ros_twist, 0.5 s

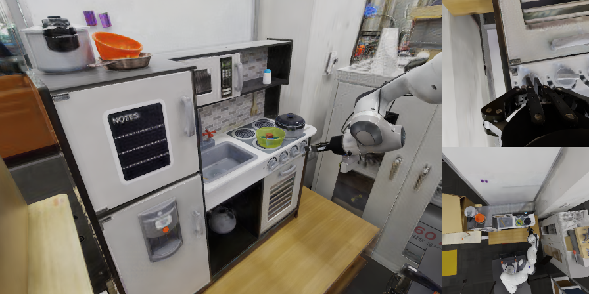R 663 -425 -53, 89 4 -45, 4 99 16, 10. Camera 221 457 469, 67 -57 -48, -66 -75 -3

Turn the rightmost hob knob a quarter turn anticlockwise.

twist: {linear: {x: -0.002, y: 0.001, z: 0.003}, angular: {x: 0.01, y: 0.00, z: 0.00}}
gripper: {position: 0.049}
